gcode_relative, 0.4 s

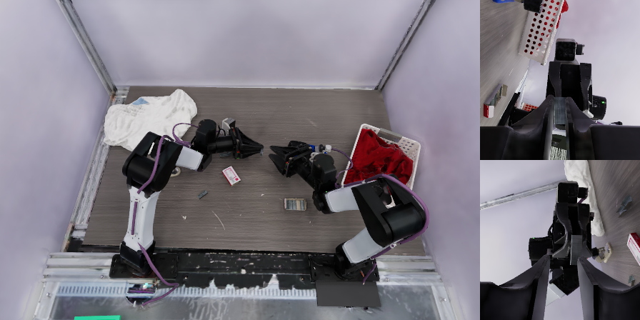R 339 -98 139, 80 56 -19, -26 5 -96, 31. L 370 -49 117, 23 -96 -15, 31 -7 95, 11. Camera -166 -1 948, 50 2 -86, 1 -100 -1

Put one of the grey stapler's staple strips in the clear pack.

T1 G91 G1 X0.0 Y0.8 Z-0.1 A0.0 B0.0 C0.0 S30.2
T2 G91 G1 X1.4 Y1.3 Z-0.2 A0.0 B-0.2 C0.2 S8.6
